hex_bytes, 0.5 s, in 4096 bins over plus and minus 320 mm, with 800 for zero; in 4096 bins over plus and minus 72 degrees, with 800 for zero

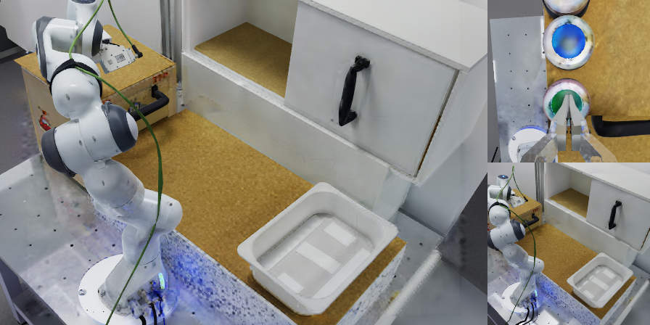R -464 980 1455, -17 97 15, 67 0 74, 0. Camera 1264, 4 66 75, 100 -6 0

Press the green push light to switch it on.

8007FD801800800800FFF
